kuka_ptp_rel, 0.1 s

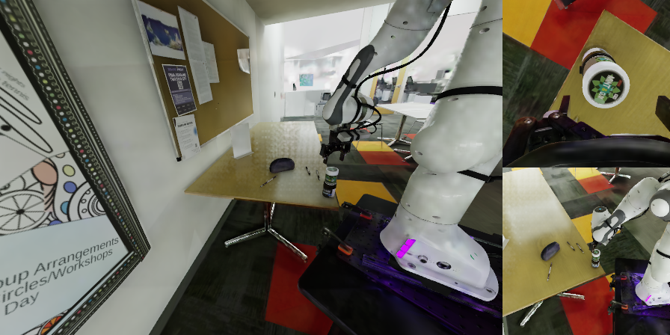R joints -15 -1 -22 -152 0 154 -8, 341 -258 203, 1 0 -100, 50 86 1, 90. Camera 58 556 590, 66 -60 -45, -69 -72 -7

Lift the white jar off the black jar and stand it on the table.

PTP_REL {A1 -0.12, A2 1.37, A3 0.34, A4 0.11, A5 1.39, A6 1.07, A7 -1.06}
